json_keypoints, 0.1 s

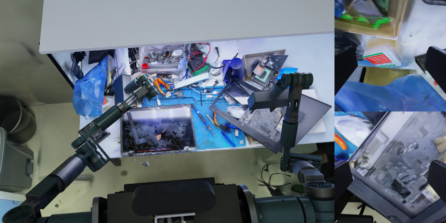R 424 -417 131, 1 0 -100, 2 -100 0, 80. L 545 241 52, 3 58 -81, -100 -3 -6, 74. Camera 7 12 1297, 35 -2 -94, -8 -100 -1
{"right": {"points": [423.3, -416.6, 251.5, 423.2, -366.7, 131.4, 425.1, -466.7, 131.5]}, "left": {"points": [541.2, 170.9, 149.6, 497.7, 239.4, 49.5, 591.6, 242.1, 54.8]}}

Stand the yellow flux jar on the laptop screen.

{"right": {"points": [421.5, -415.6, 250.5, 421.2, -365.7, 130.4, 423.1, -465.7, 130.5]}, "left": {"points": [544.0, 175.2, 150.6, 501.2, 242.3, 49.6, 593.4, 246.1, 55.4]}}
